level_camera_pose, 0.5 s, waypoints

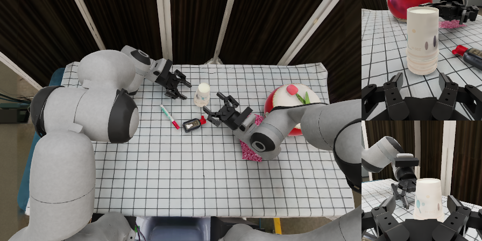R 141 754 376, -72 -2 70, 70 2 72, 85. L 36 817 458, 84 46 -30, -34 0 -94, 60. Camera 853, 1 94 35, 100 -1 0
R535689344428498570570502572085 L509704364584546470466500406060

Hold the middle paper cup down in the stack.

R536692348430494571571500570085 L509704365584546469466500406060
